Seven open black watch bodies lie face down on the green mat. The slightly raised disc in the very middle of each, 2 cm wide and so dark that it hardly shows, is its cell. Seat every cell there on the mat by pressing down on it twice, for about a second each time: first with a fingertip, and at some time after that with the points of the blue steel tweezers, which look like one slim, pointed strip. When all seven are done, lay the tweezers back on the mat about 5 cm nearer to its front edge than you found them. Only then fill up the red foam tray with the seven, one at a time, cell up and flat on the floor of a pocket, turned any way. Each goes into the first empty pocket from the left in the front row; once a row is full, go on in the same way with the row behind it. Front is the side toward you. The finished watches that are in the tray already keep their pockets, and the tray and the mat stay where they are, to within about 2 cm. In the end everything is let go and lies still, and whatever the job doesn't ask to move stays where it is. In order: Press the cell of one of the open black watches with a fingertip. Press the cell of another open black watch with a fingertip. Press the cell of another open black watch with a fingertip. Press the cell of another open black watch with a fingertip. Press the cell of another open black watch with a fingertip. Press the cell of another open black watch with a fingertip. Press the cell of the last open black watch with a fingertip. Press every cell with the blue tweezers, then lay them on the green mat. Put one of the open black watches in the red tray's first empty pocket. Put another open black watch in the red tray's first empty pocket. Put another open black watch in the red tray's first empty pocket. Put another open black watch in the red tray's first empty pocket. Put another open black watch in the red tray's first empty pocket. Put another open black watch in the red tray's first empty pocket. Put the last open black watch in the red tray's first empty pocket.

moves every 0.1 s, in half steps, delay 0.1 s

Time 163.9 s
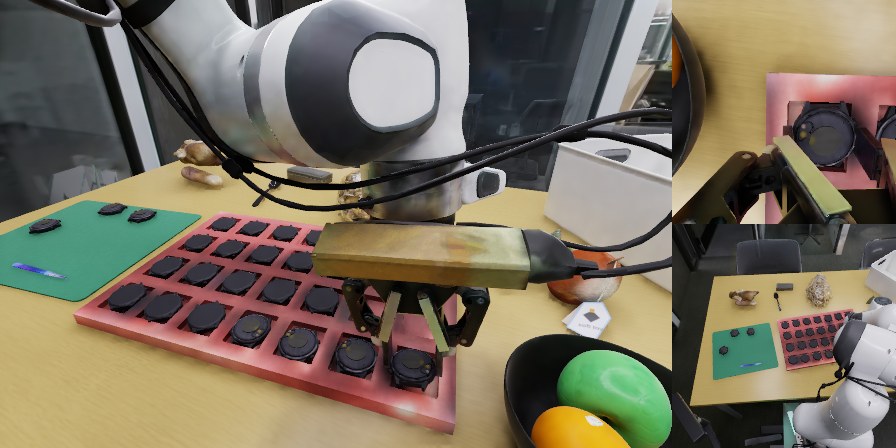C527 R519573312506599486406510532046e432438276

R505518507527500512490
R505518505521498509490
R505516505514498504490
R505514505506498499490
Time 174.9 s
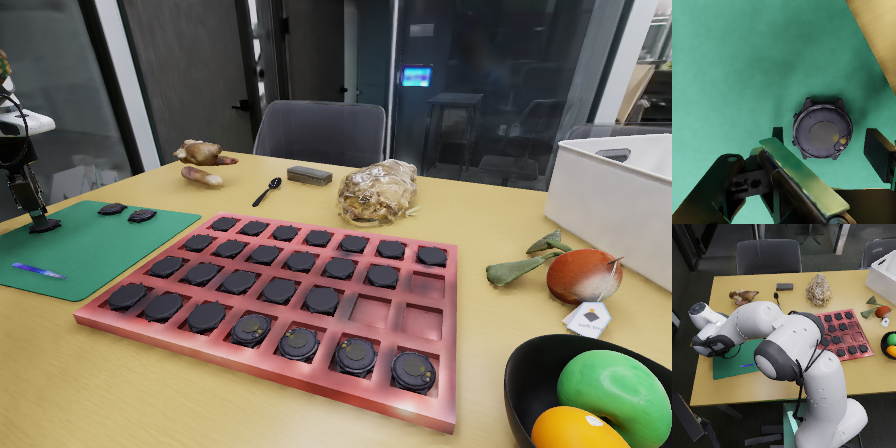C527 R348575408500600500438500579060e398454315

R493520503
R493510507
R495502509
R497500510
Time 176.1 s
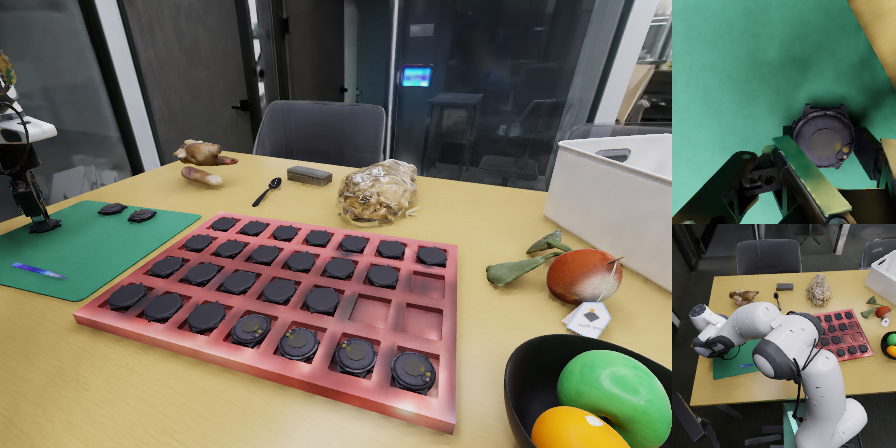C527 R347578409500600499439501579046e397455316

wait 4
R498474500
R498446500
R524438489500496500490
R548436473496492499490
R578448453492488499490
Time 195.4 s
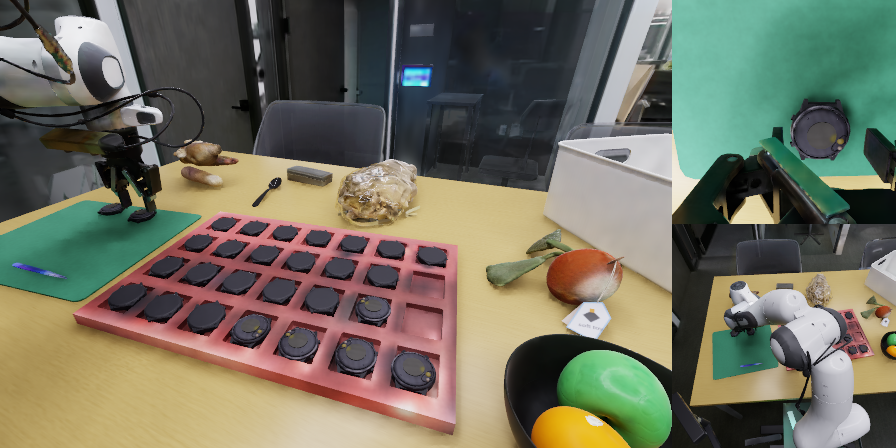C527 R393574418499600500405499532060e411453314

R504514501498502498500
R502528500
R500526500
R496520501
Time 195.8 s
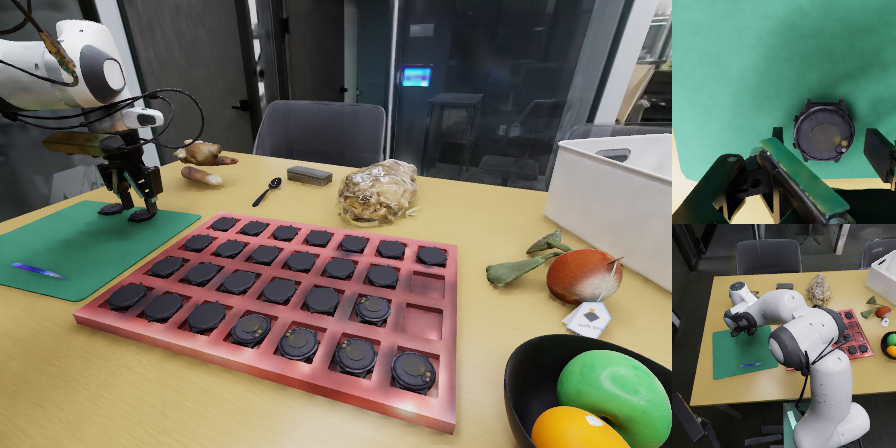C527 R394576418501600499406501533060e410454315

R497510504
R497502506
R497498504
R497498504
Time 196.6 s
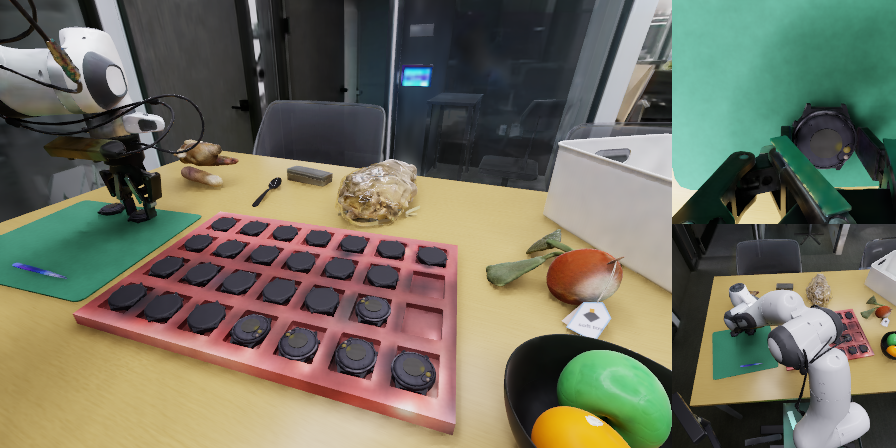C527 R394578418501600498406501534047e410455316

R500500500502500500460
R500500500502500500460
R500500498502500500460
hold
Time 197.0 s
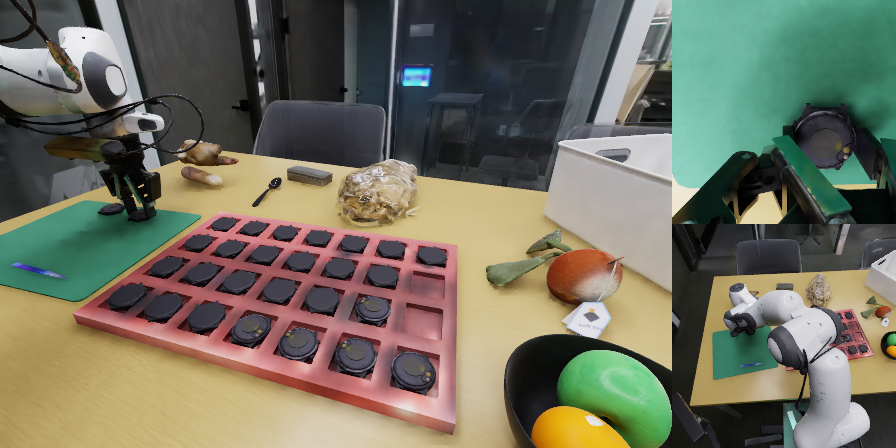C527 R393578419501600499406501534046e410455316

R501500496
R501500494
R501500494
R501472496
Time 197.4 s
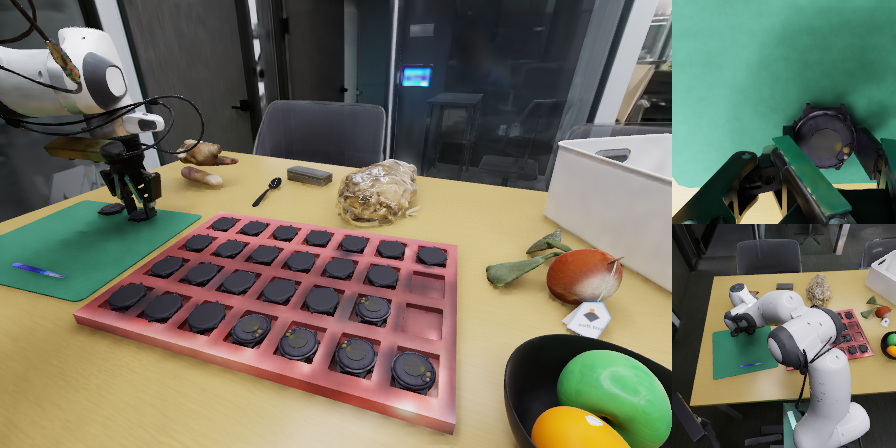C527 R393578419500600499406501534046e410454315

R501444496
R523436479
R544436462496500499490
R567452439492500499490
R579466427490498501490
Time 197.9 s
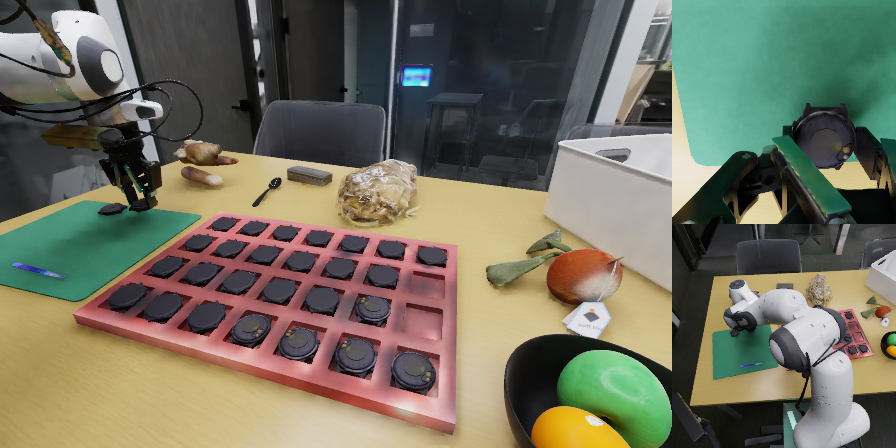C527 R397571419502600502406501535046e410451312

R584474421490498503490
R560482434490498503490
R556484435491498505490
R556486435491498505490
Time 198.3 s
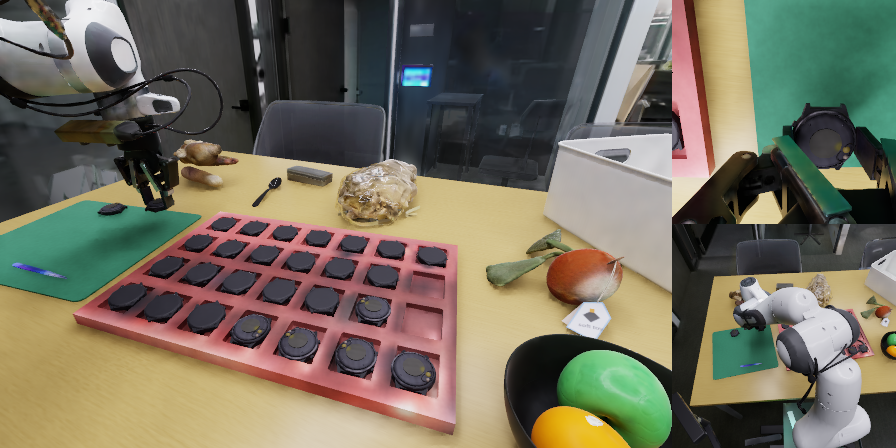C527 R409569411505600499406505535046e413447306

R565488431493496505490
R553488443493496505490
R555488443495498505490
R555488443495498505490
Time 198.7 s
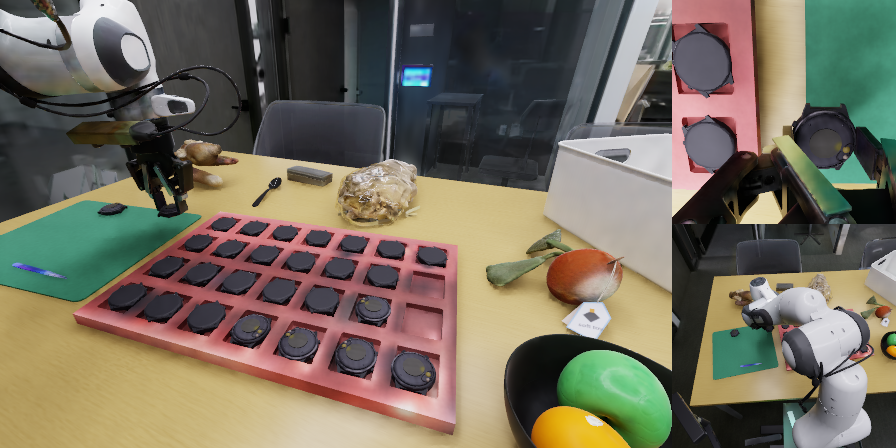C527 R419568403506600497406507534046e414444302

R563488440497498506490
R550488451497498506490
R554488451499498506490
R554488449499496506490
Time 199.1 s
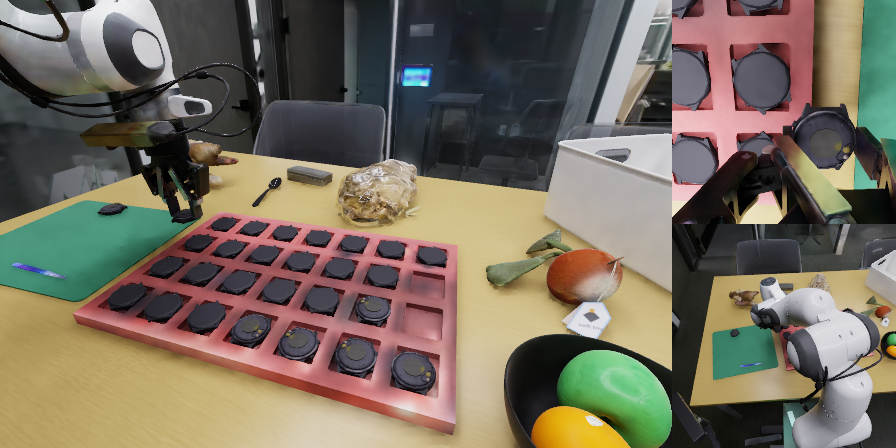C527 R429568396506600494407508535046e415442297

R562490446499496506490
R549490457499498506490
R553490455
R555490453
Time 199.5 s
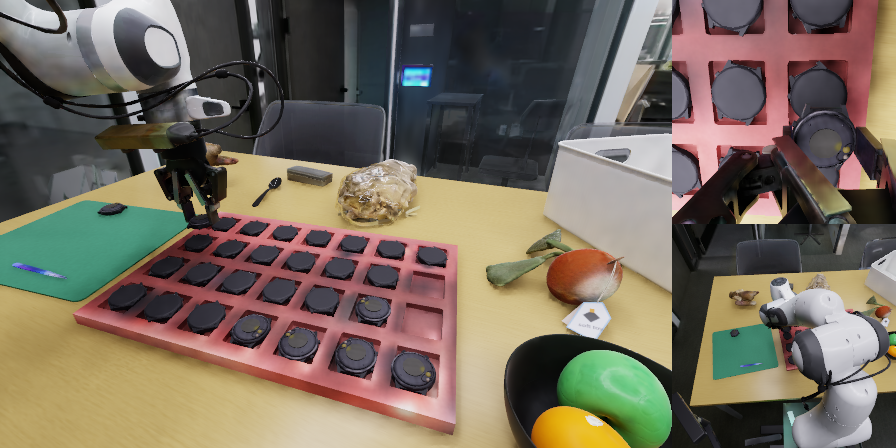C527 R439568389507599493406509534046e416440294

R564490449499496506490
R551490457
R553490457
R555490455501498504490
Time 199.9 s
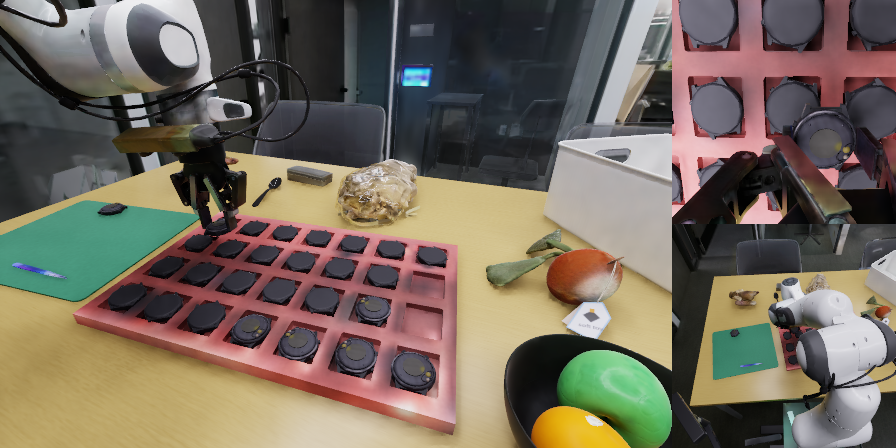C527 R449568382507599491406510534046e418439290

R564492451499498504490
R552492461
R556492460
R559490458
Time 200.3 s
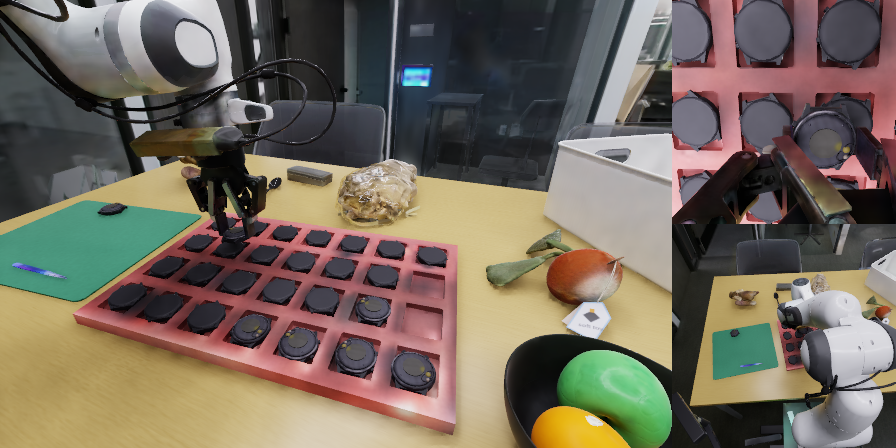C527 R459568375507599490407510534046e419438288

R568490451500496502490
R556490462
R558490460
R563492459
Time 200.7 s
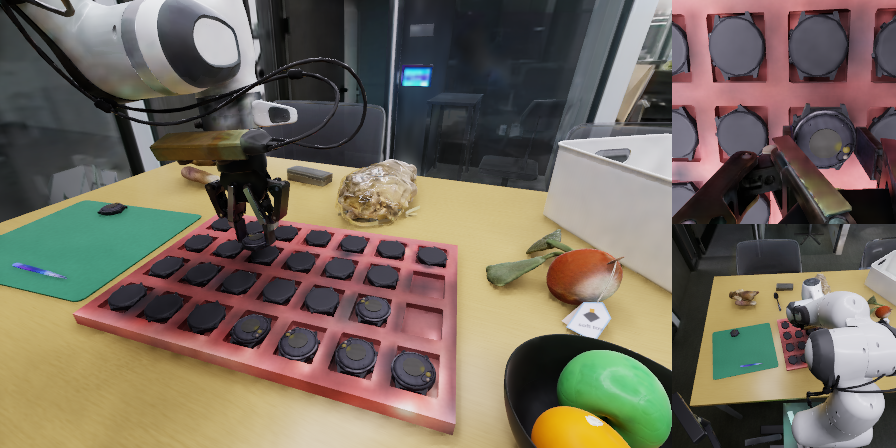C527 R468567369507599489407510535046e420437285

R572492452500494500490
R560492460
R565492457
R567490455498494498490
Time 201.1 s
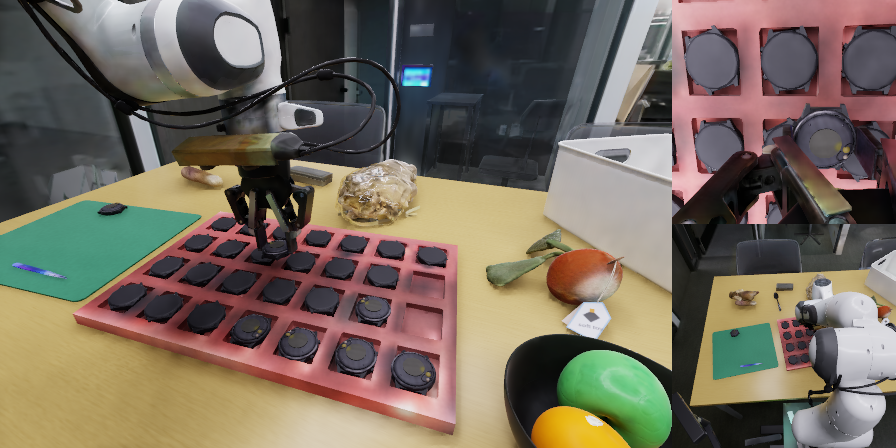C527 R478567362507599489407510535046e422437284

R576490450498494498490
R562490461498494498490
R567490459
R569490457498494500490
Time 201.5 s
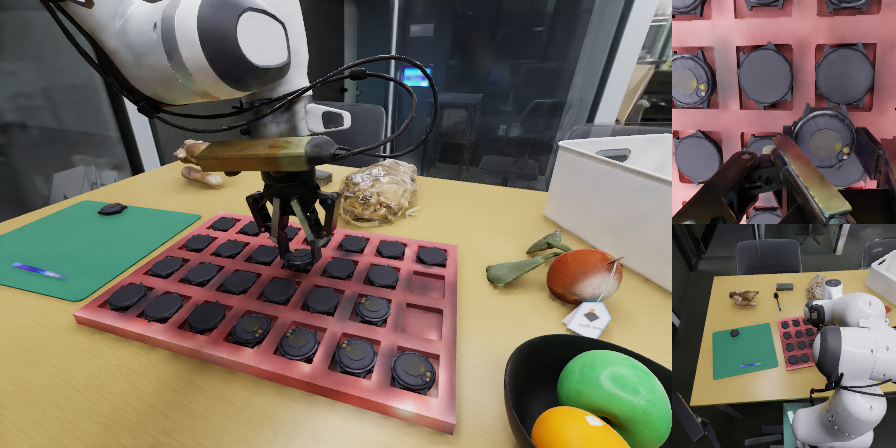C527 R487567355508599488407511535046e424437282

R580488453498494500490
R568488463
R574488464498494498490
R578488465498494498490
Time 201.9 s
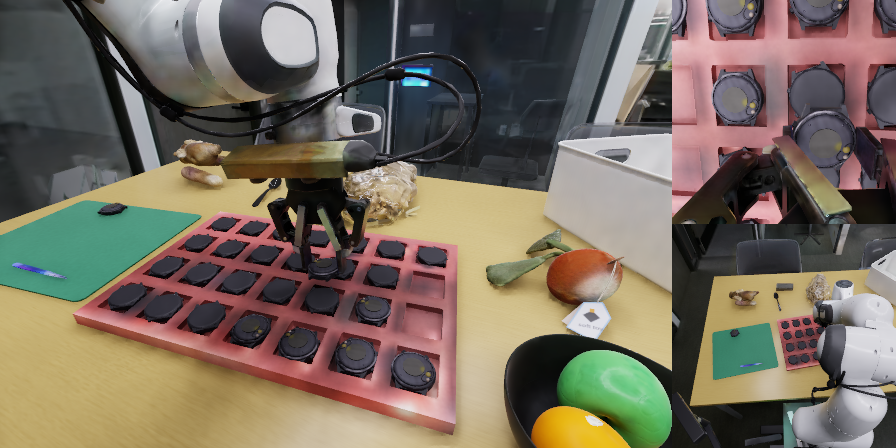C527 R496567348508599487407512534046e425437281

R587488460496494497490
R573492470
R577494469496496499490
R582496467496494499490
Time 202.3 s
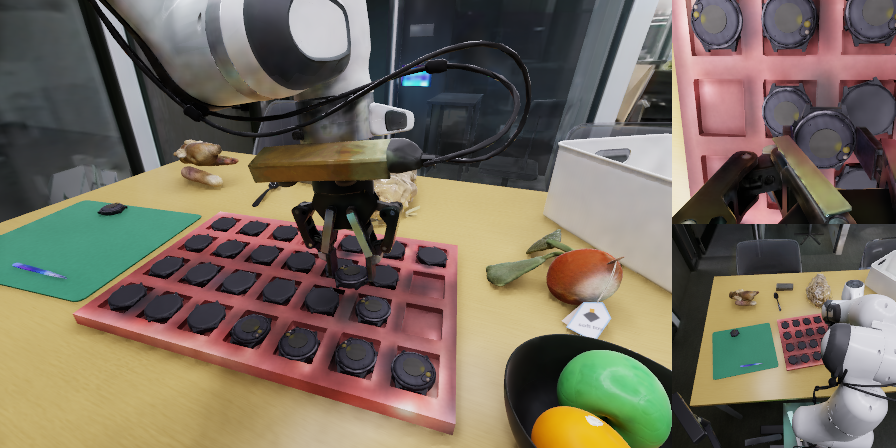C527 R505565341509599487407513534046e427437280

R588498464496494499490
R579498469496494499490
R573504472496496499490
R566508479
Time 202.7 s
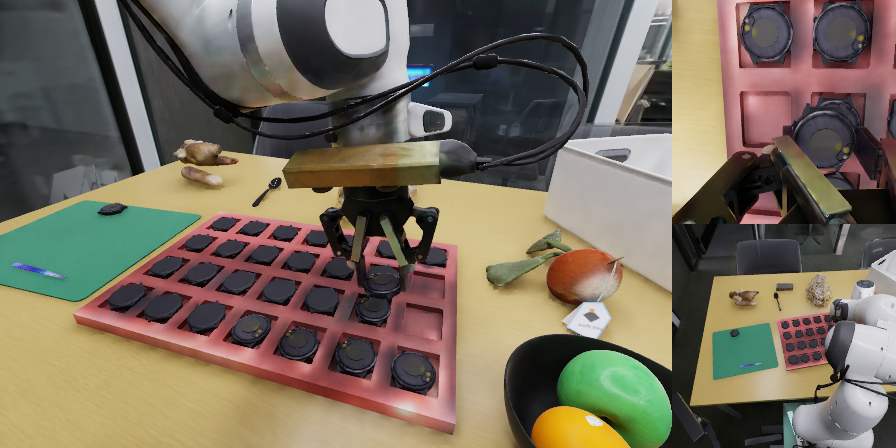C527 R515565335510598486407514534046e429438280

R559510484
R554510488498494502490
R545508494498494502490
R539508498
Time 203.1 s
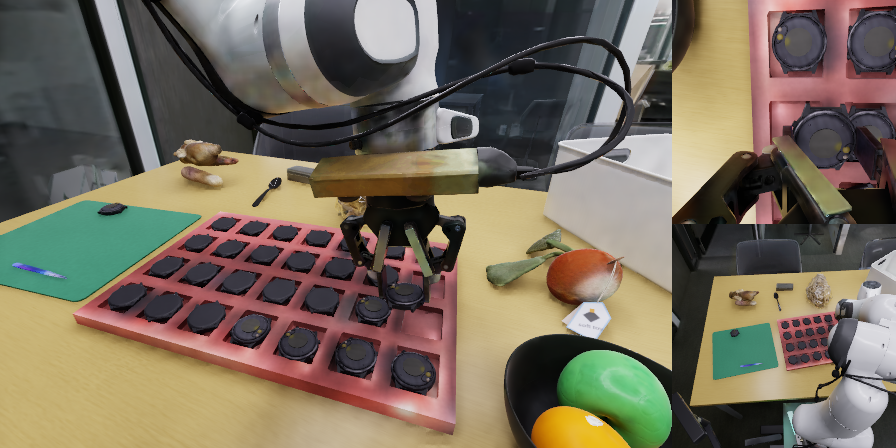C527 R521565331510598485407515534046e432439280

R536508501
R534510501
R535510499
R533512499
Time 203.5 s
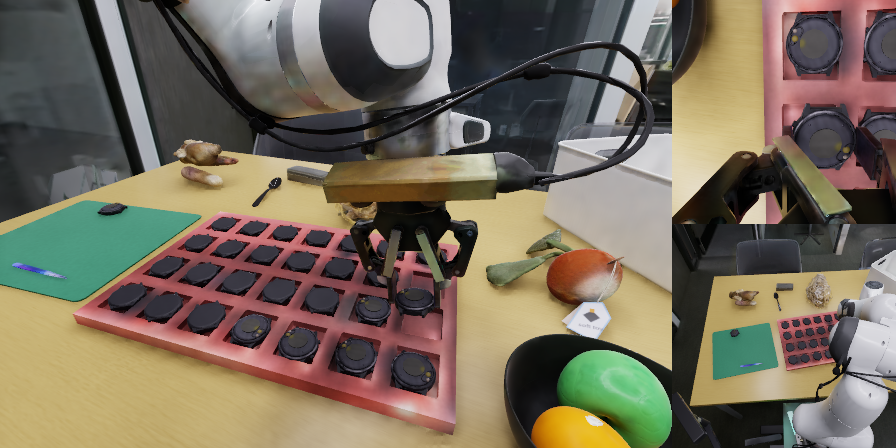C527 R523566330510598484407515533046e433440281

R530514500
R528512504
R523508505
R521506507
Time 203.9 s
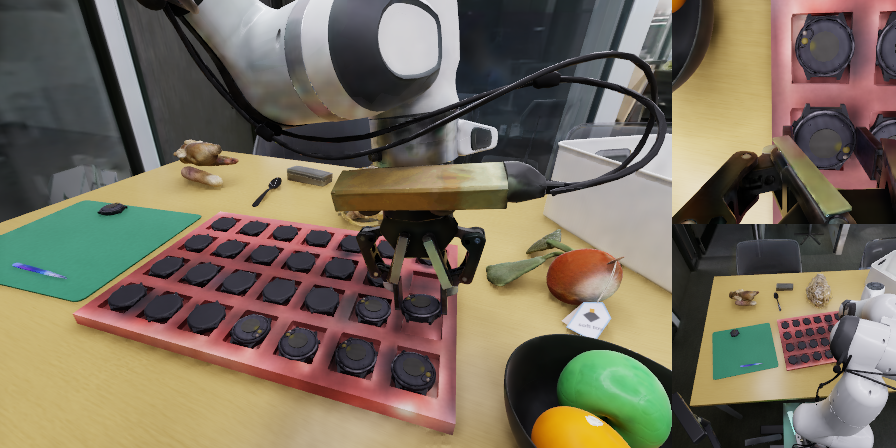C527 R525568328510598484407515533046e435441282

R519504509
R519502509
R519502509
R517502507
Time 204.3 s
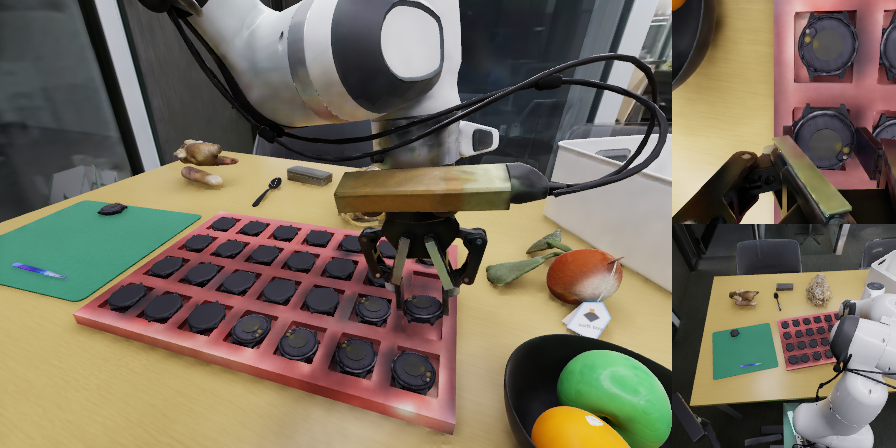C527 R526568329511598484407515532046e435441282

R509504505
R501504506
R495502507
R493498505
